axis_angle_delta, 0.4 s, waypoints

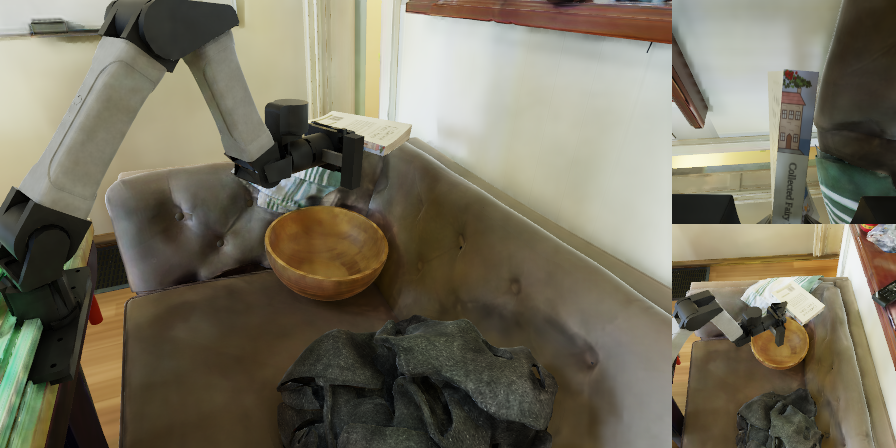R 480 323 96, 86 50 -8, -8 -2 -100, 23. Camera 183 -496 371, 30 82 -48, 94 -35 -1

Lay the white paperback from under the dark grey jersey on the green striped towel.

position: -2.4 7.8 -1.3; rotation: -0.09 -0.19 0.98 19.3; gripper: 0.0
